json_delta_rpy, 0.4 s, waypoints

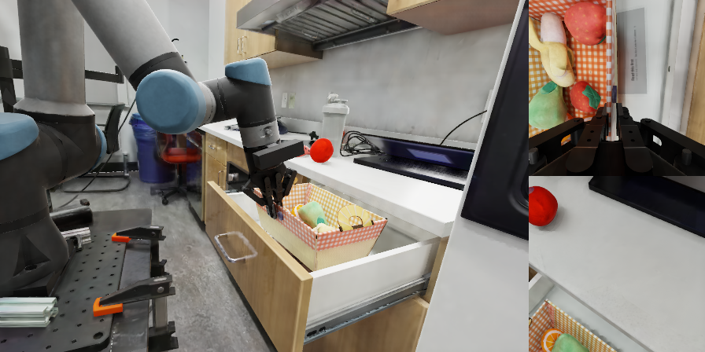R 453 10 -40, 29 2 -96, -95 -8 -29, 7. Camera 217 -464 175, 38 89 -26, 92 -38 7

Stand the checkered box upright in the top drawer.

{"arm": {"position": {"x": -0.1, "y": 0.6, "z": -22.2}, "grip": 0.00}}
